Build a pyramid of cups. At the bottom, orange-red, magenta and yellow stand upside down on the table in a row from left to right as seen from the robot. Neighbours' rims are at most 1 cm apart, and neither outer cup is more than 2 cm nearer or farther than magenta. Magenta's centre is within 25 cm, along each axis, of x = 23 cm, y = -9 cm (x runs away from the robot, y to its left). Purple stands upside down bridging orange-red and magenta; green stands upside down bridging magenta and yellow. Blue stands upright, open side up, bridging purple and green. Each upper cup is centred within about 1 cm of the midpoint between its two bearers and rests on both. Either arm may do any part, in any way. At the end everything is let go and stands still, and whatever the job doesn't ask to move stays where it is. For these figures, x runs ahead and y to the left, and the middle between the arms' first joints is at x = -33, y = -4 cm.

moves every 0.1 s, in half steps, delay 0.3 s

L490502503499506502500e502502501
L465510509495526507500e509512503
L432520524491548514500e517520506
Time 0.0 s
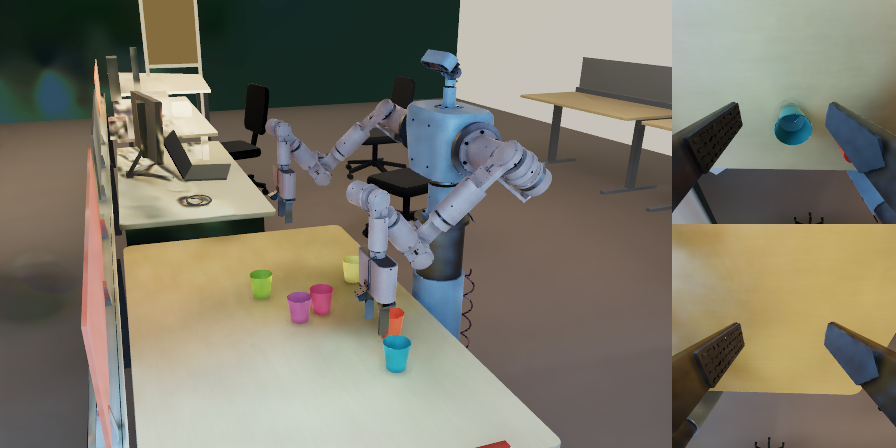C520 R456685786499600498463501593082e490653821 L528689592500600500465500594082e560656629

L404528554491568520500e526530511
L386534597491584524500e531536515
L386538644496592528500e537540520
L402540692502598529500e540540523
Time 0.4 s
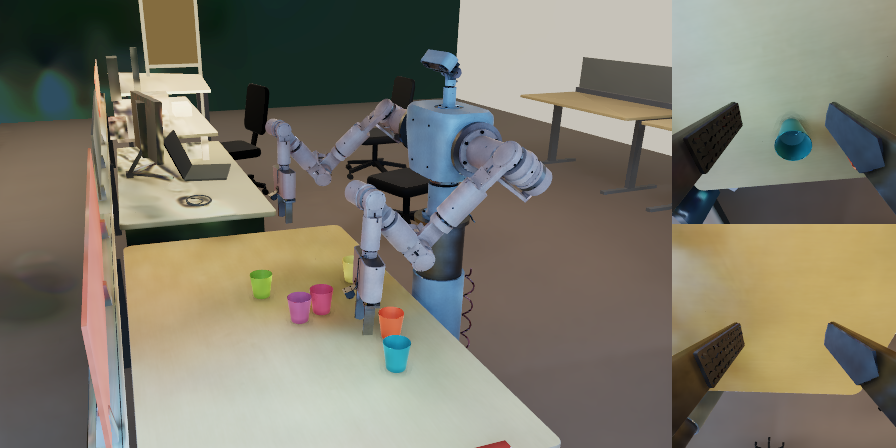C520 R456685786499600498463501593082e491653821 L514691597489599496496503600082e562659631

L431538730509598527500e540538525
L468534752516594525500e542536526
L506526747520584522500e540532525
L531516720519568518500e535526521
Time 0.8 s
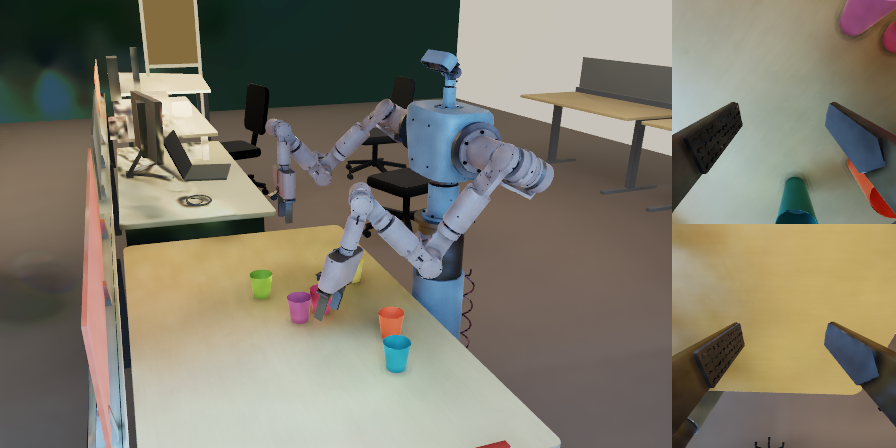C520 R456685786499600498463501593082e491653821 L492698635469594513562510578082e569666635

L540508670517550512500e528520517
L533506603512530507500e517512511
L515506540506512502500e507506505
L505504508
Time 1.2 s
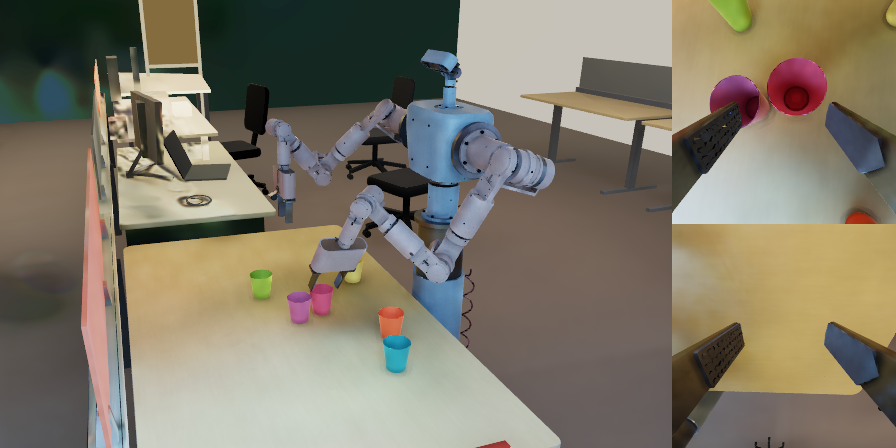C520 R456685786499600498463501593082e491653821 L495700681469586542591514539082e575671639

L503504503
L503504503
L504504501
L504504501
